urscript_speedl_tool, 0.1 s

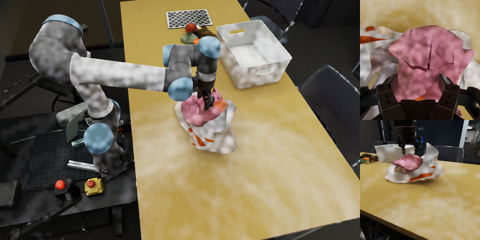R 96 773 669, 0 100 1, -36 -1 93, 64. Camera 945, 0 80 59, 100 0 0

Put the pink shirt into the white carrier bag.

speedl(in_tool([0.008, 0.005, -0.049, 0.00, 0.00, 0.00]), a=5)
rq_move(0)
